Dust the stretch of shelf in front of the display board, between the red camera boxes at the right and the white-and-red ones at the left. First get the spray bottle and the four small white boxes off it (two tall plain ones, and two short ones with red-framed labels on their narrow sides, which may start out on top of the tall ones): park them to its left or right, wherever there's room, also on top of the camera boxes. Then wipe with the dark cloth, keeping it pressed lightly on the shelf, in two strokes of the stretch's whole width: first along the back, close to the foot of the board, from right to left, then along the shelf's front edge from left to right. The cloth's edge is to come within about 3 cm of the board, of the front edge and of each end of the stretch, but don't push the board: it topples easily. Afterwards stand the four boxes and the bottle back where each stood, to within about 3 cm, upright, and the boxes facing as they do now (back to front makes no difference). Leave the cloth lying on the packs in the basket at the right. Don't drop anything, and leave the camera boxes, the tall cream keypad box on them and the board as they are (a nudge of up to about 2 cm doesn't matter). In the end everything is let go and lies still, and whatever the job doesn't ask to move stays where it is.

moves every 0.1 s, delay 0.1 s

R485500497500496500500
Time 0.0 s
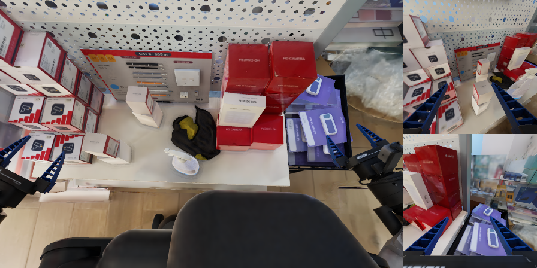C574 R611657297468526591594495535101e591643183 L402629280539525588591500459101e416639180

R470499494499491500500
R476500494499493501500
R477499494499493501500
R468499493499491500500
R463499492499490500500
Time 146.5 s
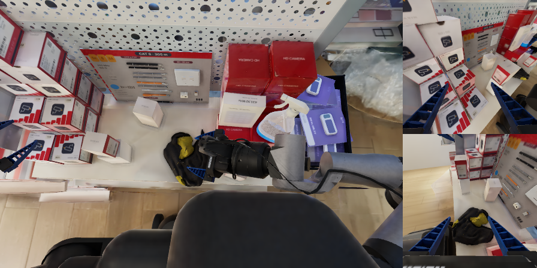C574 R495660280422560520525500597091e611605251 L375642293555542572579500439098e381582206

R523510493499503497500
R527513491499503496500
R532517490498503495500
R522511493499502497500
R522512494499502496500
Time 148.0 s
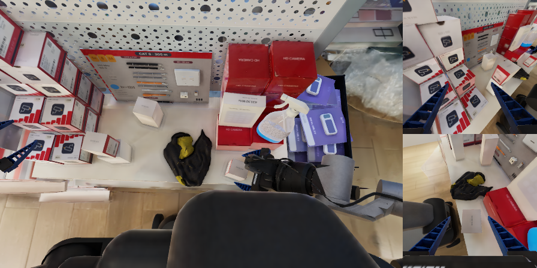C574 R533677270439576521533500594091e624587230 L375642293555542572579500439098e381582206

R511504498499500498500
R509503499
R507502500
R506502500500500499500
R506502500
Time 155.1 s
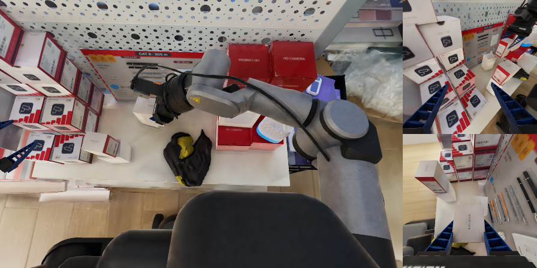C574 R460656315439579509515500599050e560599279 L375642293555542572579500439098e381582206

R477494521500499500490
R472491524500498500490
R483494515
R487504512
R486513513500499500490
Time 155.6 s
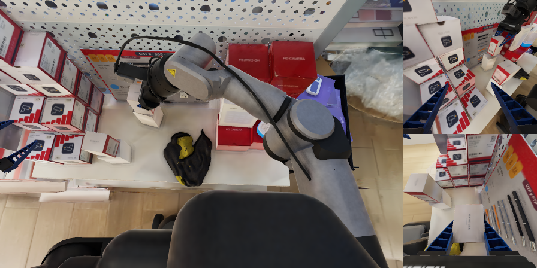C574 R451654325439579508512499599050e545597278 L375642293555542572579500439098e381582206

R489515508
R496514502
R499509500
R500504500
R500501500500500500540
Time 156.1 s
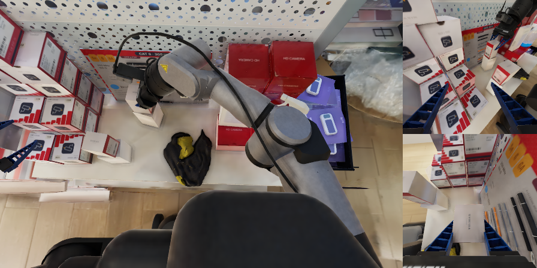C574 R448659327439579507511500599050e536599275 L375642293555542572579500439098e381582206

R500501501500500500540
R500501500500500500532
R500500500499501500512
hold
hold
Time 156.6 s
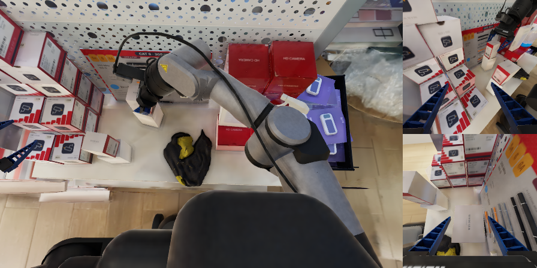C574 R448659328439579507512500599091e536599275 L375642293555542572579500439098e381582206

hold
hold
R508490499
R516480498
R522475500
R523475499e530483508
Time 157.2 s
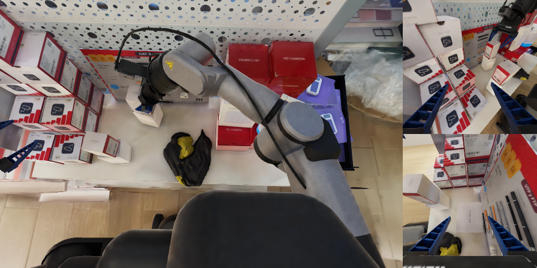C574 R451654327439579507512501599091e542597277 L375642293555542572579500439098e381582206

R514484500e518487505
R506495502
hold
hold
R501501501
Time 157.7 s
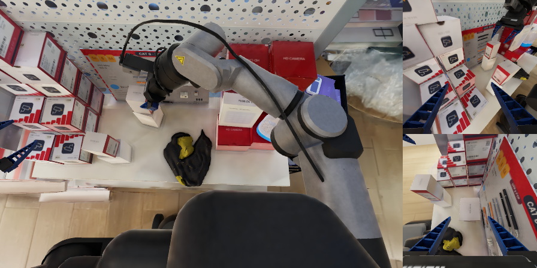C574 R456648326439579507512501599091e549593279 L375642293555542572579500439098e381582206

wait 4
R511505498500495497500
R522510496500491494500
R526515491499489492500
R525518484500486491500
R522520480500484491500
R519520478500484491500
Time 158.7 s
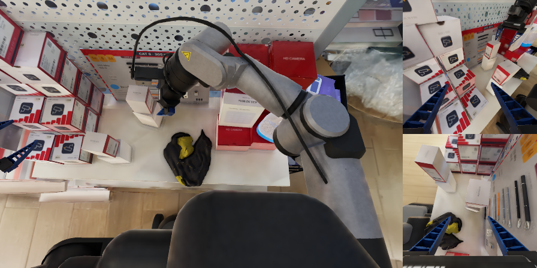C574 R467655321449586496491499600091e550594279 L375642293555542572579500439098e381582206

R516521477501485490482
R514522475502484490482
R513522475503483491475
R513522475503483491483e500495500
R513522475503483491477e500493501
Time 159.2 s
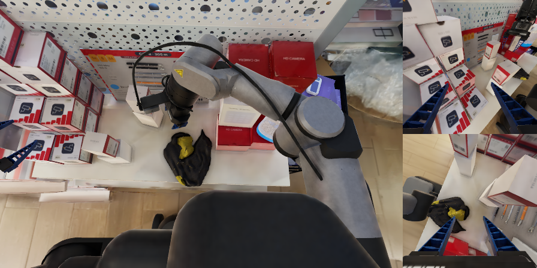C574 R474666309467593487462500593064e549595279 L375642293555542572579500439098e381582206

R514520478505484491484
R512520476505484492492
R511520476506483492500
R511520476506483493500
R510519476506484494500
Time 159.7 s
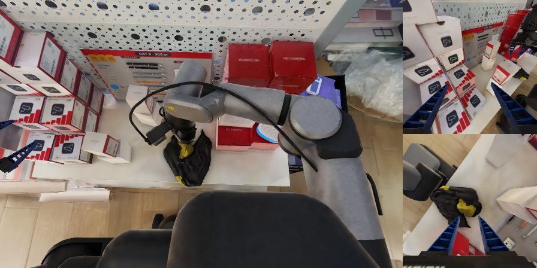C574 R481677297486598489437500577045e549594279 L375642293555542572579500439098e381582206

R506512485503490496500e496491500
R505509488503492497500e495490500
R506509490505491496500
R506510487504491496500
R504508490503492497500
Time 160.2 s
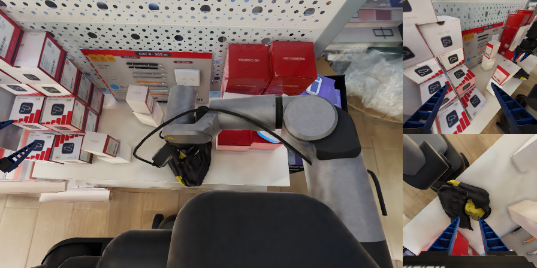C574 R484684288496600495422500563045e548592279 L375642293555542572579500439098e381582206

R503506492502494498500
R502505494502495499500
R501504494502496499500
R501504495501497499500
R501503496501497499500
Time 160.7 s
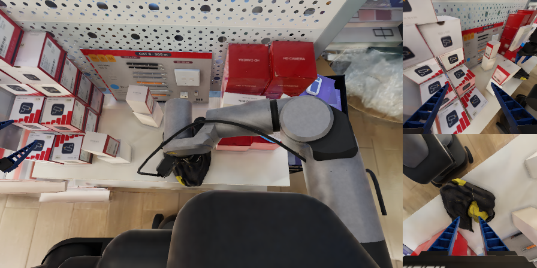C574 R486686286499600498418500557045e547592279 L375642293555542572579500439098e381582206

R501503496502497499500
R501503495502496499500
R501503496501497499500
R500501498
hold
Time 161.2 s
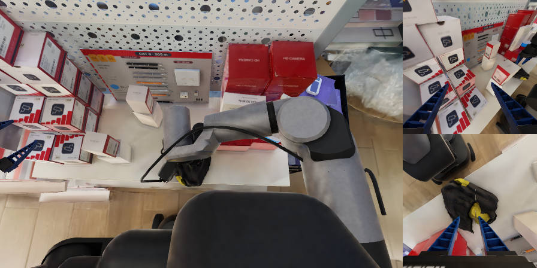C574 R486688284500600500415500553045e546593279 L375642293555542572579500439098e381582206

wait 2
R499512501
R500525502
R502528501
R501525499
R500518499
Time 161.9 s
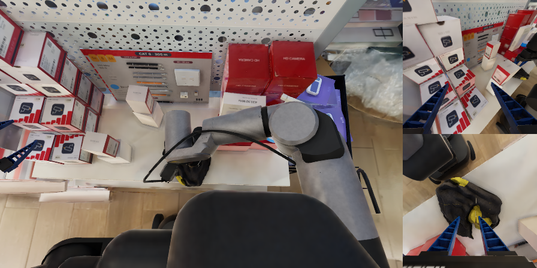C574 R486696285500600501415500553045e545596278 L375642293555542572579500439098e381582206

R501514499
R500509500500500500489
R500506500500500500489
R500504500500500500482e503508499
R501504500499500500487e503509499
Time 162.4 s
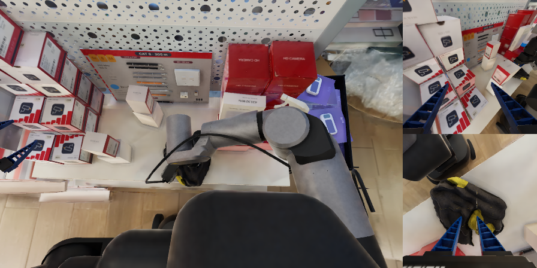C574 R486701284500600501415500553033e543600277 L375642293555542572579500439098e381582206

R500503499499500500489
R501501500500501500495
R500502499
R500504500
R501506500
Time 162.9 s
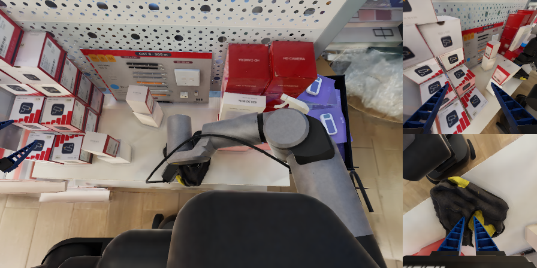C574 R486702284500600500415500553020e544602277 L375642293555542572579500439098e381582206

R501506500
R501504499500500500480
R501503499499500500480
R502502499499500500483
R502502499499500499483
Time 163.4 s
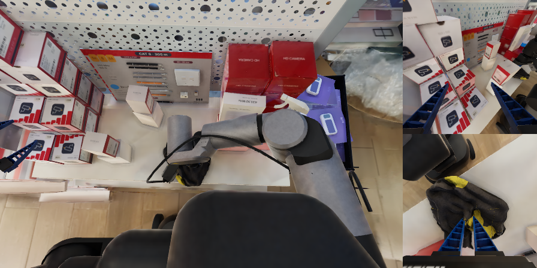C574 R486704285500600500415499553018e544603277 L375642293555542572579500439098e381582206

R502502499500500499483
R502494499
R502486499
R501474500
R499466501
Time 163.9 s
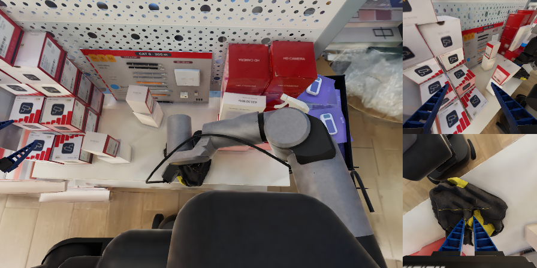C574 R486700284501600500415500553017e544601277 L375642293555542572579500439098e381582206

R499477501
R499492501
hold
hold
hold
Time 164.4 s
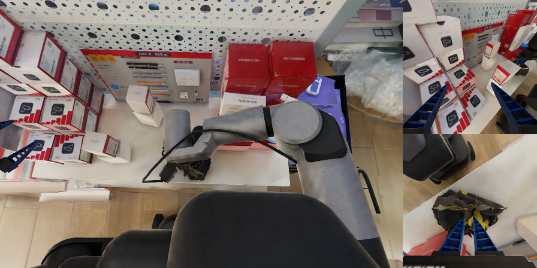C574 R486693284500600500415500552017e546596278 L375642293555542572579500439098e381582206

R501484500
R500468500
R500453501500500501490
R501446500499501501490
R513449492496504504490
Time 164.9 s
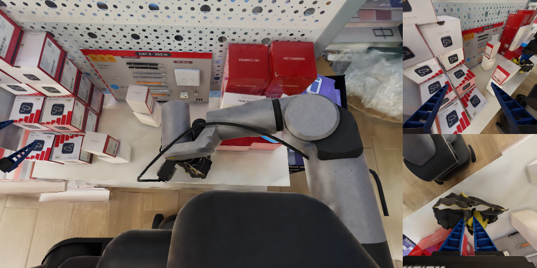C574 R487679283501600499415501553017e550589279 L375642293555542572579500439098e381582206

R524455483494507506490e541464500
R531469483494508505490e544469497
R530479488495507504490
R530485487494506504490
R518490491496504504490
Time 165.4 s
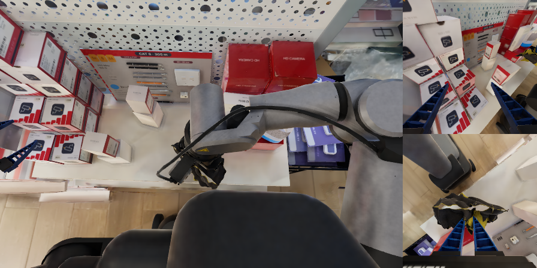C574 R500662276492599489422500563017e568576278 L375642293555542572579500439098e381582206

R521493492496504503490
R528493489495505504490
R533493489495506505490e545494483
R522495492497505503490e530494487
R524497494498504502490
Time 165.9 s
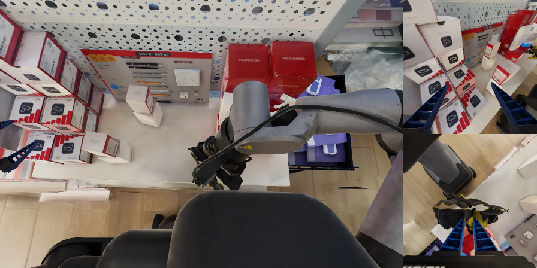C574 R512657270484597483428500569017e587574272 L375642293555542572579500439098e381582206

R529497491497504504490
R534497491496506504490
R523499494497504502490
R523500494498504502490
R530499490497504503490
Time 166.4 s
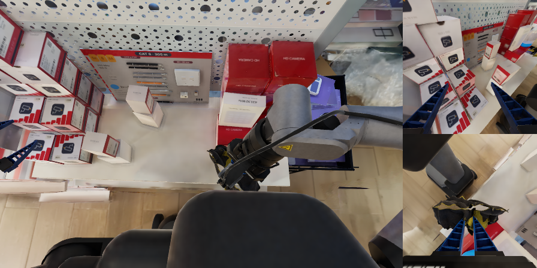C574 R526656267478595480432500574017e602573261 L375642293555542572579500439098e381582206

R535499489497505503490
R523500493498503502490
R523501493499503501490
R530501490499503501490
R534502488499504501490
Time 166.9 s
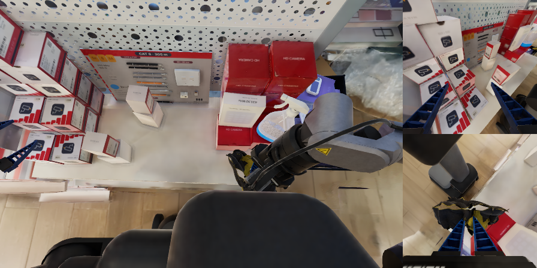C574 R540656262473594478436500577017e614572247 L375642293555542572579500439098e381582206

R523502491499503501490
R523502491
R530503490499502500490
R535503488499503499490
R524502490
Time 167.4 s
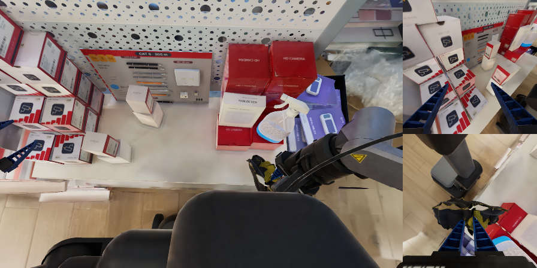C574 R557657257472594479439499579017e622570229 L375642293555542572579500439098e381582206

R524503492500502499490
R531505493501502498490
R536506492501502497490
R525504494
R525505501501502498490
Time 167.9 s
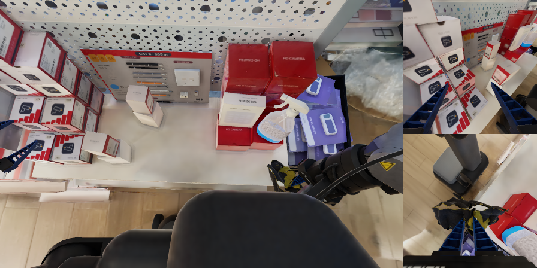C574 R569658253474595481440500580017e624568217 L375642293555542572579500439098e381582206

R531507506502501497490
R536508506502501496490
R524505503501501497490
R522505510502501497490
R526507518503500496490
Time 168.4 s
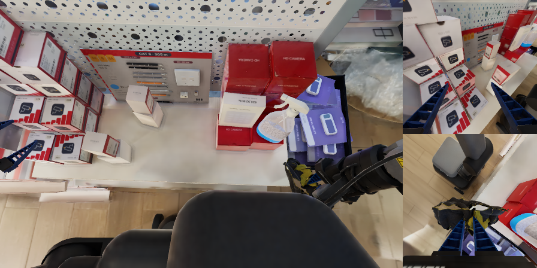C574 R583661256478596484441500581017e624567212 L375642293555542572579500439098e381582206

R529509522503501496490
R518507514
R516506517502500497490
R519507524502500496490
R522508529503500496490
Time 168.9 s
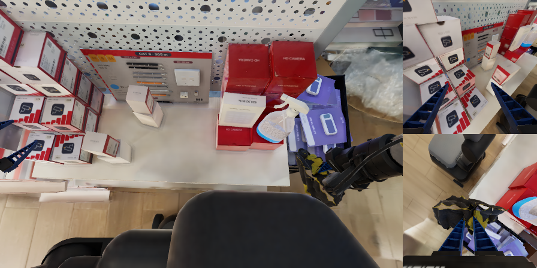C574 R594664265484598489441500581017e624568216 L375642293555542572579500439098e381582206

R515506519502500497490
R513506520502500497490
R517507526502500497490
R519508531503500496490
R513506521502500497490
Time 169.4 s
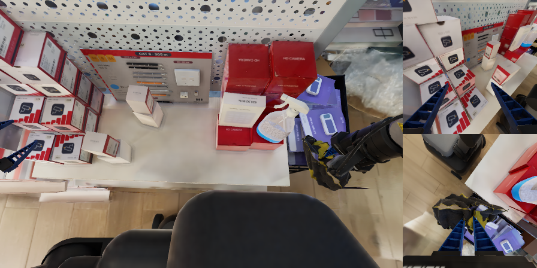C574 R603667278490599493440500580017e623571224 L375642293555542572579500439098e381582206

R511505521502500497490
R515506527503500496490
R517507532503499496490
R511505522502500497490
R511505522502500497490
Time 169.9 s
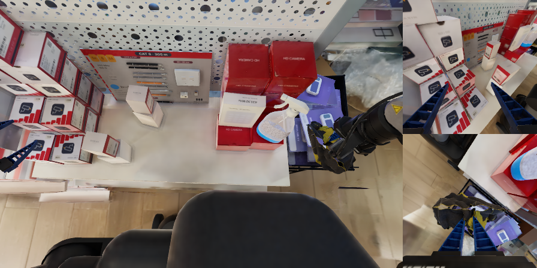C574 R610670291497600497440500580017e622574233 L375642293555542572579500439098e381582206

R514506528503499496490
R515507533504500495490
R510505522503500497490
R510506522502499497490
R514509528503500496490
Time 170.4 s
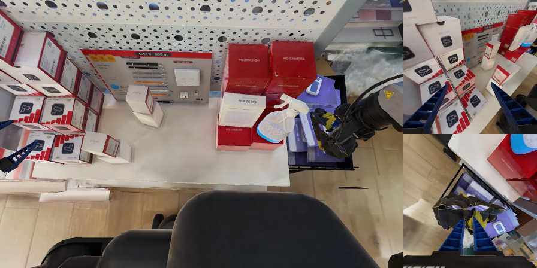C574 R617673304503600502439500580017e619577241 L375642293555542572579500439098e381582206

R514511532504500496490
R510508521502500497490
R508514517501500497490
R510523520502499497490
R508521516
